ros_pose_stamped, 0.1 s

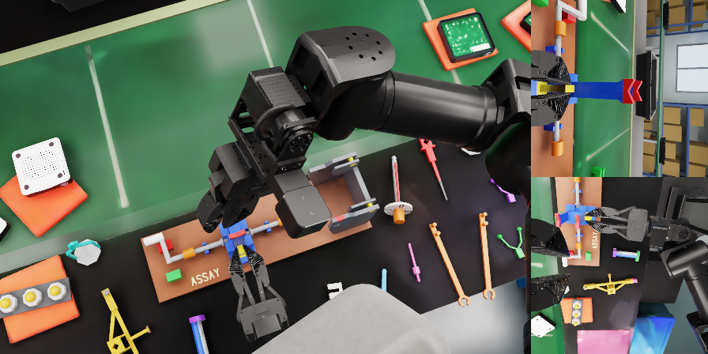R 337 47 344, -21 42 -88, -6 90 44, 21. L 331 24 77, 97 0 -25, 0 -100 1, 10. Camera 153 38 1142, 28 -9 -96, -32 -95 0
right_pose: {position: {x: 0.3366, y: 0.0470, z: 0.3441}, orientation: {x: 0.055, y: -0.969, z: -0.221, w: 0.096}}
right_gripper: {position: 0.0210}
left_pose: {position: {x: 0.3315, y: 0.0240, z: 0.0769}, orientation: {x: 0.790, y: 0.002, z: 0.613, w: 0.003}}
left_gripper: {position: 0.0098}

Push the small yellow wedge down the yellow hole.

right_pose: {position: {x: 0.3365, y: 0.0469, z: 0.3440}, orientation: {x: 0.055, y: -0.969, z: -0.221, w: 0.097}}
right_gripper: {position: 0.0221}
left_pose: {position: {x: 0.3315, y: 0.0221, z: 0.0735}, orientation: {x: 0.790, y: 0.002, z: 0.613, w: 0.004}}
left_gripper: {position: 0.0000}
